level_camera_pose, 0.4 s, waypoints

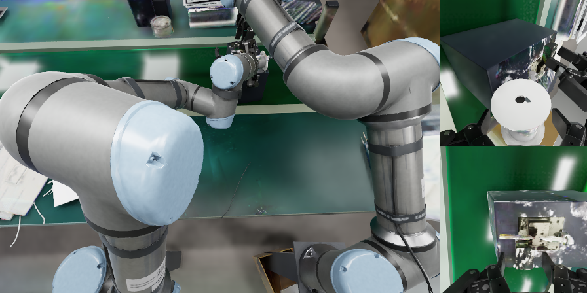R 71 573 740, -24 97 -6, 22 0 -98, 56. L 123 555 606, 38 57 73, -14 -74 66, 88. Camera 747, -1 90 44, 100 1 0
R518643435476597494522500402056 L531639401538557573486426566088

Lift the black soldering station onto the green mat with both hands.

R517645435476597494522499402055 L532639403538557573485426565088
